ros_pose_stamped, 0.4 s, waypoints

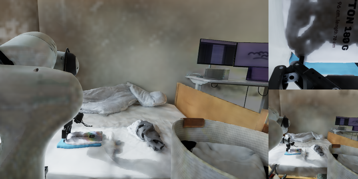R 459 527 14, 0 1 -100, -76 -64 0, 88. Camera -76 -296 562, 86 47 -18, 49 -87 6
pose: {position: {x: 0.4594, y: 0.5274, z: 0.0136}, orientation: {x: -0.907, y: 0.422, z: 0.002, w: 0.002}}
gripper: {position: 0.0884}

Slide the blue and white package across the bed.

pose: {position: {x: 0.4550, y: 0.5172, z: 0.0697}, orientation: {x: -0.908, y: 0.419, z: 0.001, w: -0.003}}
